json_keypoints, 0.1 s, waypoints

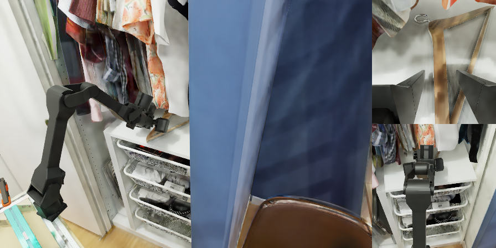R 516 -74 37, 73 4 -68, 5 -100 0, 50. Camera -246 -594 674, 74 35 -57, 41 -91 -2
{"arm": {"points": [427.4, -78.4, 118.1, 513.8, -38.6, 36.9, 517.4, -108.8, 36.7]}}

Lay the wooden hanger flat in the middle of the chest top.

{"arm": {"points": [344.3, -78.7, 173.5, 430.8, -38.7, 92.7, 434.6, -108.5, 92.3]}}
